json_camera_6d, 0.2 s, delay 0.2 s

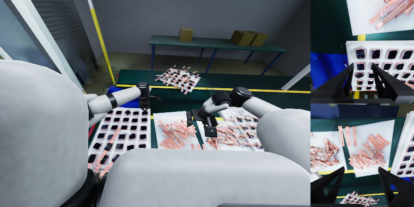R 220 119 526, -9 71 69, -100 -9 -4, 89. L -73 31 703, -4 71 71, 5 71 -71, 49. Base. Camera 641, 4 -70 -71
{"right": {"position": [0.220, 0.119, 0.526], "rotation": [-0.032, 0.695, -0.718, -0.996, -0.086, -0.039], "gripper": 0.089}, "left": {"position": [-0.073, 0.031, 0.703], "rotation": [0.998, -0.007, 0.061, 0.048, 0.707, -0.705], "gripper": 0.049}, "base": [0.000, 0.000, 0.000]}

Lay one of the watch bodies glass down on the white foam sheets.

{"right": {"position": [0.220, 0.119, 0.526], "rotation": [-0.032, 0.695, -0.718, -0.996, -0.085, -0.038], "gripper": 0.089}, "left": {"position": [-0.071, 0.038, 0.717], "rotation": [0.991, -0.066, 0.119, 0.131, 0.703, -0.699], "gripper": 0.050}, "base": [0.000, 0.000, 0.000]}
